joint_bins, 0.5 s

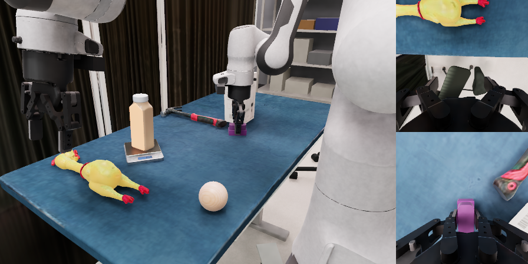R joints -16 18 24 -149 -25 164 -52, 416 -152 25, 0 0 -100, 61 -79 0, 28. L joints 6 1 16 -138 17 141 50, 459 458 180, -1 19 -98, -100 -5 0, 85. Camera -26 668 390, 55 -74 -38, -80 -60 0

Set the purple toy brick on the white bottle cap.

112 97 170 131 174 98 109 0 125 128 131 128 128 128 128 254
